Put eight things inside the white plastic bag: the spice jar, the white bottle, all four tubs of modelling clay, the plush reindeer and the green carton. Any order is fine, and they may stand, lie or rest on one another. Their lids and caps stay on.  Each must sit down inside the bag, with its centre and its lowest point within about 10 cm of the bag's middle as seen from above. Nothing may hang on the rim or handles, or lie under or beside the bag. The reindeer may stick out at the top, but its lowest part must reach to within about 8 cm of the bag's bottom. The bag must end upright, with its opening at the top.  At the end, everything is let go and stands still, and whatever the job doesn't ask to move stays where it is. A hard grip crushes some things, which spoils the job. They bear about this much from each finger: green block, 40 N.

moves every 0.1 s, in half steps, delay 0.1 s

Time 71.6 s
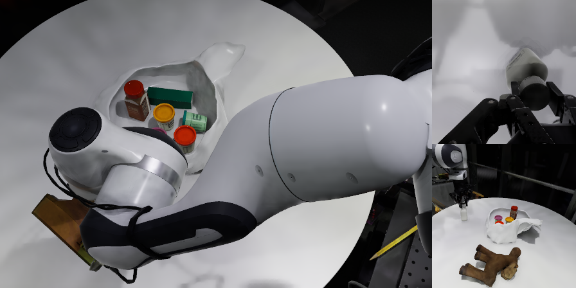C561 R458708321500600499424501564032e560584296

R495378577502482500490
R494364620502476498490
R498366649503472497490
R497384671505470497490
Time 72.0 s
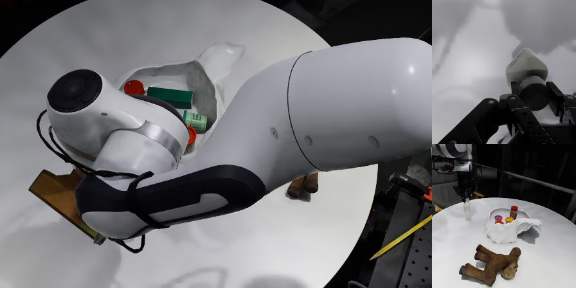C561 R457693332498600497417500556032e563580301

R493402681507468495490
R493424683507468495490
R491438682507466495490
R488470677509468496490
